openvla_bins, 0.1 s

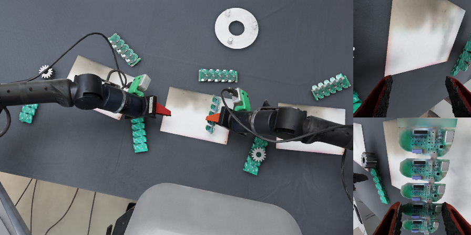R 105 13 856, -65 -3 76, 72 30 63, 36. L -48 -7 851, 65 20 73, 76 -13 -64, 53. Camera 919, 0 -15 -99

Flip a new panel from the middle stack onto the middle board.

130 131 135 121 159 123 76 116 134 134 129 97 129 164
